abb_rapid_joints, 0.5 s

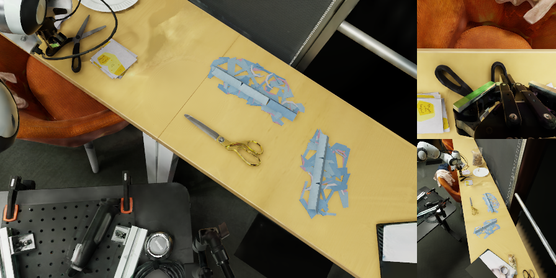R joints 17 60 -13 -74 19 136 32, 752 110 16, 8 6 -100, 56 82 9, 7. Camera 156 -197 852, 34 -16 -93, -5 -99 15
MoveAbsJ [17.0,59.7,-12.8,-74.0,19.1,136.3,32.2], vmax, fine, tool0;
g_MoveTo 7.2;

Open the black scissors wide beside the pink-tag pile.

MoveAbsJ [17.0,58.9,-12.9,-74.5,19.0,136.1,32.1], vmax, fine, tool0;
g_MoveTo 19.0;
